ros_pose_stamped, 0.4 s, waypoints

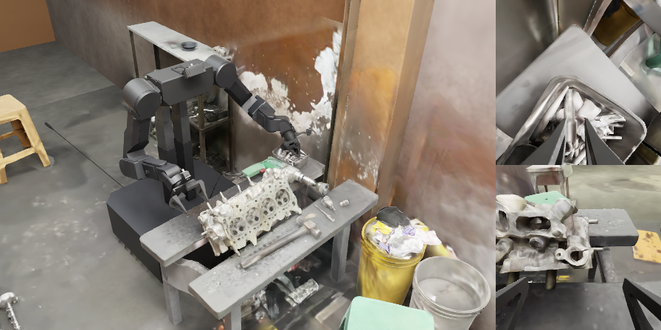R 371 -232 117, 93 -1 -38, -2 -100 -2, 99. L 330 399 53, 43 19 -88, 67 -72 17, 18. Camera 1494 -986 1219, -61 56 -56, 67 74 0
right_pose: {position: {x: 0.3708, y: -0.2318, z: 0.1166}, orientation: {x: -0.830, y: 0.013, z: -0.557, w: 0.003}}
right_gripper: {position: 0.0993}
left_pose: {position: {x: 0.3301, y: 0.3987, z: 0.0533}, orientation: {x: -0.896, y: -0.372, z: -0.243, w: 0.003}}
left_gripper: {position: 0.0178}

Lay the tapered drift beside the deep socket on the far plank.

left_pose: {position: {x: 0.3225, y: 0.3992, z: 0.0513}, orientation: {x: -0.898, y: -0.372, z: -0.233, w: 0.009}}
left_gripper: {position: 0.0186}
